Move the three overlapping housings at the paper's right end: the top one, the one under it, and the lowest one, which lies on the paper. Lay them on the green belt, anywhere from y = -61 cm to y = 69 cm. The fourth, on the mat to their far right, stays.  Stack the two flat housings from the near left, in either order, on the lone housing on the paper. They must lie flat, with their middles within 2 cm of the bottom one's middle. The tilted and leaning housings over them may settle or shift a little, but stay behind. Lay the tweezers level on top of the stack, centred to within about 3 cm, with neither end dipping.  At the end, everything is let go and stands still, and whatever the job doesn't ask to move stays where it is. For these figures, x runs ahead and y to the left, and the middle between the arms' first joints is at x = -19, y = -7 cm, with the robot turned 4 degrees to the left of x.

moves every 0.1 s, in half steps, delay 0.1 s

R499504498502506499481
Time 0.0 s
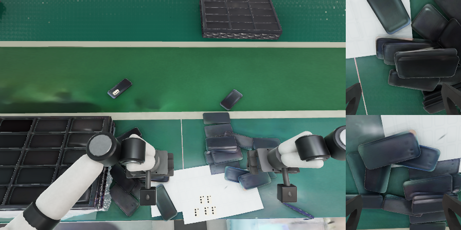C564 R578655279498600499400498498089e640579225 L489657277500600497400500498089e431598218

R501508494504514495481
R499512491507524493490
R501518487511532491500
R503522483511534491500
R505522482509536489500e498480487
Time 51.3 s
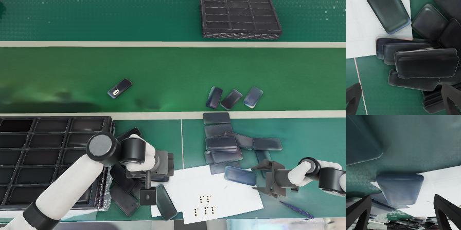C564 R581683274449585513477501403070e621563242 L489657277500600497400500498089e431598218

R496508501
R497508502
R495508503
R493508504
R492508506
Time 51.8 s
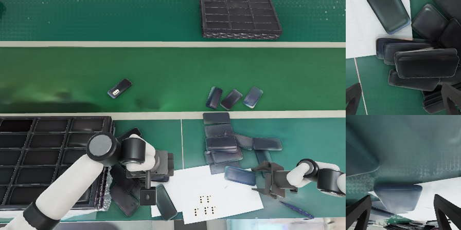C564 R582685274449585513477501403070e621565243 L489657277500600497400500498089e431598218

R494508506
R493508504
R493508504
R493504504
R493502504
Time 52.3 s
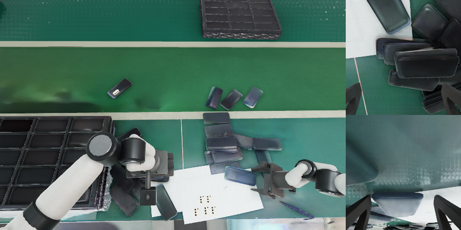C564 R582687274449585513477501403070e621567244 L489657277500600497400500498089e431598218

R492502506e491502511
R492502506e491502511
R489500509
R493500507
R494500506
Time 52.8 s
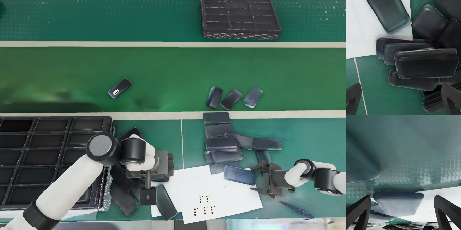C564 R581687274448585513478501402070e620567245 L489657277500600497400500498089e431598218

R494500506
R494500506
R494500506
R494500506
R494500506
R494500506
R494500506
R494500506
R494500506501500502491
R496500505500500500491
R498502504500500500482
R501502502500500500482
R503502501500500500482
R503502501500500500482
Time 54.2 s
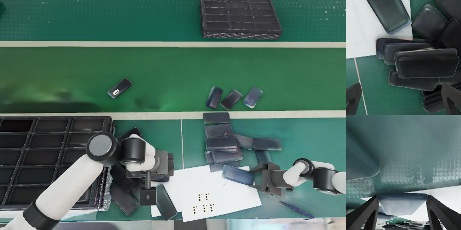C564 R580687275447584513478501402053e620567245 L489657277500600497400500498089e431598218

R503502501499500498491
R504502499499500498491
R504490502499502498491
R504478502
R501476502
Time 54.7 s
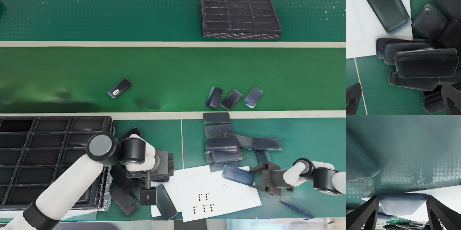C564 R580687275448584513478501403053e620567245 L489657277500600497400500498089e431598218

R497472507499506503490
R500474507498512501490
R498474508498514501490
R496476512498512501490
R497480509498510501490
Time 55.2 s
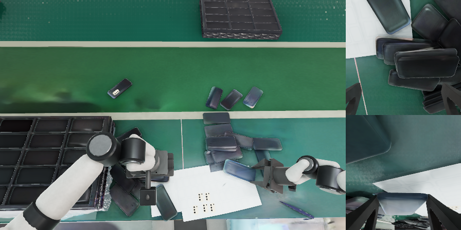C564 R580682277450585517470501405053e620563243 L489657277500600497400500498089e431598218

R498486504
R495490503e511498488
R496492501e511500491
R497494495
R496498491
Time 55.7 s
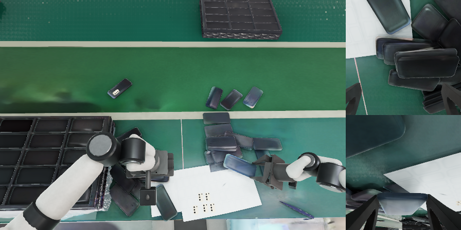C564 R580680281450584520466503406053e621562241 L489657277500600497400500498089e431598218

R499498491
R497498492
R498498497
hold
hold
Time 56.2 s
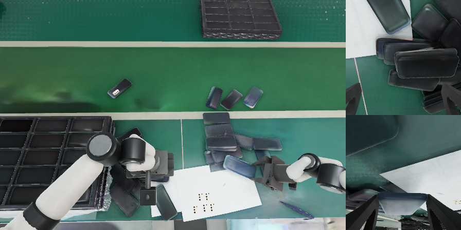C564 R580679280450584519466501406053e622562241 L489657277500600497400500498089e431598218

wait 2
R494494509501506502490
R489490519500512500490
R490490521500514500490
R487488531503514501490
R486486533503516498490
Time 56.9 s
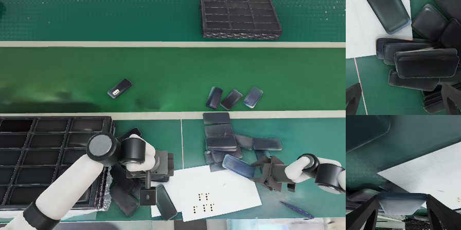C564 R578679280451585520461499408053e622561241 L489657277500600497400500498089e431598218

R485488532502516499490
R483486533503514501490e508502494
R485488532502516499490e510504493
R492494517500512500490
R494500513499512498490
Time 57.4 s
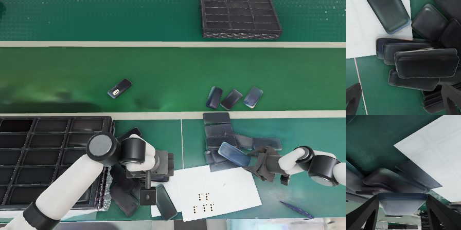C564 R574675288453584528451501413053e622561240 L489657277500600497400500498089e431598218

R492500520499516498490
R483498526500516500490
R478496529501514502490
R478498524500514500490e503514505
R481500518500512500490e504512502
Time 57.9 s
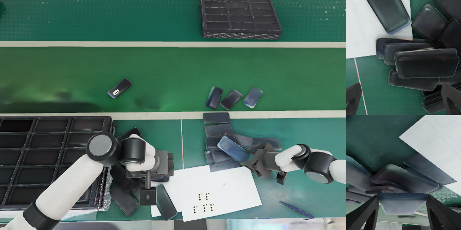C564 R572674293458585532440501420053e622561241 L489657277500600497400500498089e431598218

R483502518500512500490
R493506522499516498490
R484506523499516498490
R477500530502516499490
R477502527500514500490
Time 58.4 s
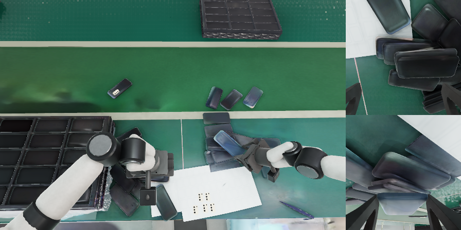C564 R568674298462585537431501427053e622564243 L489657277500600497400500498089e431598218

R485504520500512500490
R483504521500512500490
R485504524499514498490
R480502528499514498490
R480504528500516500490
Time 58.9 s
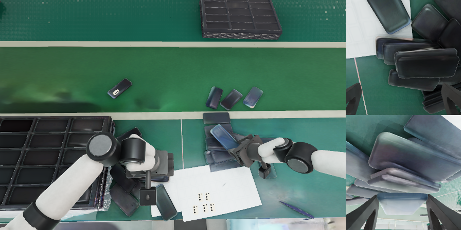C564 R564674303466585541424500435053e620566246 L489657277500600497400500498089e431598218

R482504527502516499490
R486504522499512498490
R484504523499512498490
R485502527502516499490
R482504527500516500490
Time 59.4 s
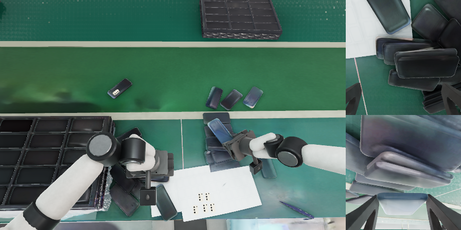C564 R560674309471584545417500445053e618568249 L489657277500600497400500498089e431598218

R479504526500514500490
R480504528499514498490
R485504520499512498490
R485504520499512498490
R485504524500516500490
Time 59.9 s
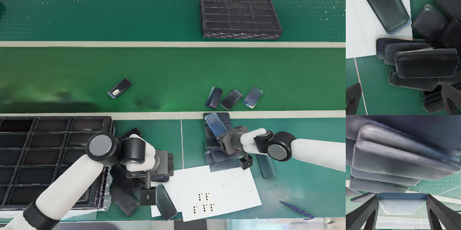C564 R556675314476585548411500455053e615571252 L489657277500600497400500498089e431598218

R480502528500516500490
R478504524500514500490
R479502526500516500490
R483502521500514500490
R482502524500512500490
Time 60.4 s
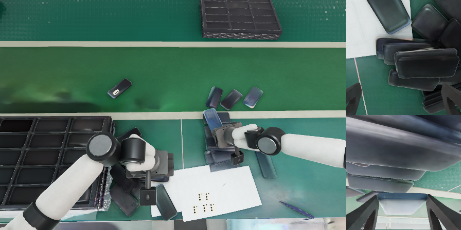C564 R552675320482585550406500466053e612574255 L489657277500600497400500498089e431598218

R482502527500514500490
R480502528500516500490
R476502526500516500490e484526513
R476504526500516500490e484526513
R483506518499512498490
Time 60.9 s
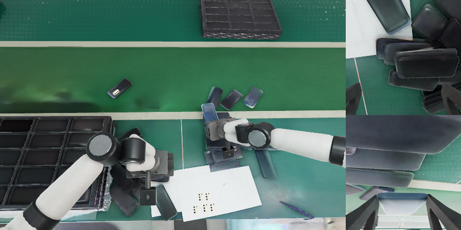C564 R547674326488584553403500477053e609578258 L489657277500600497400500498089e431598218

R484506516497512499490
R482502524498516501490
R479500526500516500490
R477504523500516500490
R477504523500516500490
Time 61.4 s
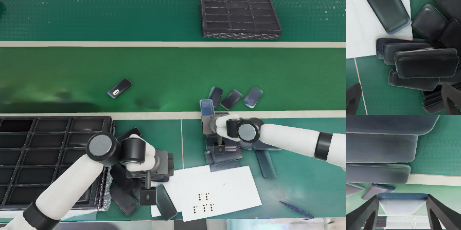C564 R544675331495585553401501488053e604582260 L489657277500600497400500498089e431598218

R480502521500514500490
R480502521498512501490
R481502522498514501490
R481502525500516500490
R477502523500516500490
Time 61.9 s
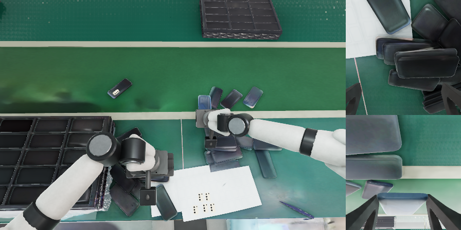C564 R540675337501585553400501500053e599585263 L489657277500600497400500498089e431598218

R474502522498516501490
R479502519498514501490
R483506521498512501490
R486510522498512501490
R487510523500514500490
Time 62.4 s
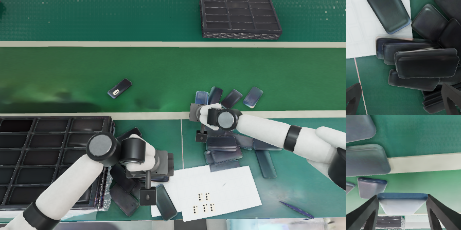C564 R536676342506585553401501511053e592589265 L489657277500600497400500498089e431598218

R484510523500512500490
R481510525498512501490
R483510526499512498490
R486508514499508498490
R488514508
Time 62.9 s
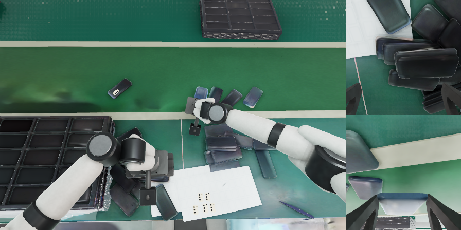C564 R534678349512584552402500521053e584592266 L489657277500600497400500498089e431598218

R497516514
R503518515
R496516512
R492514510
R492512510
